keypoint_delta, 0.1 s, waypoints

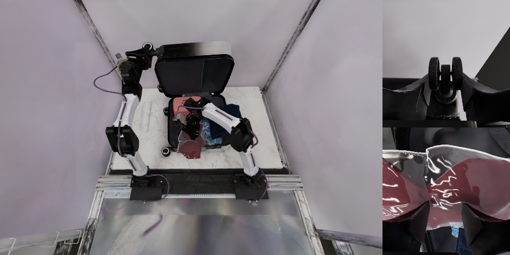R -19 827 422, -43 87 -26, 3 30 95, 56. L -236 469 730, 15 -25 95, 2 -97 -26, 47. Camera 963, -3 87 50, 100 3 0

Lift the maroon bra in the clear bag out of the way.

R501508496503521561500486455 L500498499500509502500491498
